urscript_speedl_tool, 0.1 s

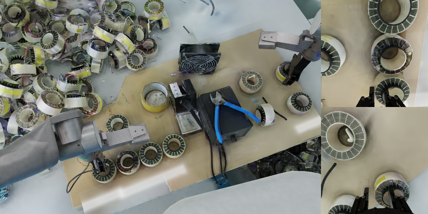R 410 802 425, 0 100 -1, 36 1 93, 38. L -168 798 152, 0 100 -1, 32 -1 -95, 17. Camera 832, 0 93 37, 100 0 0

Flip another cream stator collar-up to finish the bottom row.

speedl(in_tool([0.001, 0.006, -0.009, 0.00, 0.00, 0.00]), a=5) # right
rq_move(122) # right
speedl(in_tool([0.000, 0.000, 0.000, 0.00, 0.00, 0.00]), a=5) # left
rq_move(255) # left
